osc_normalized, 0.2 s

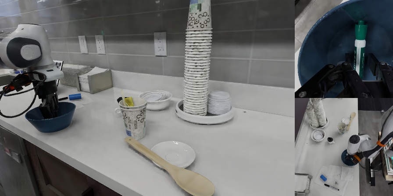R 461 139 26, 0 1 -100, 70 72 1, 35. Camera 133 -573 341, 75 58 -33, 59 -80 -6

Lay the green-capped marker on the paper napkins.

[0.000, 0.000, 0.000, 0.000, 0.000, 0.000, 0.99]
